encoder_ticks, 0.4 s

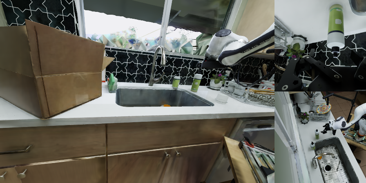R joints -32 -7 -17 -125 -58 146 72, 524 378 465, 74 6 -67, -14 99 -7, 88. Camera -515 418 510, 81 49 -33, 54 -83 10
1689,1964,1854,628,1392,3714,2872,88

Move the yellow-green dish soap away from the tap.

1690,1996,1859,637,1375,3744,2942,88
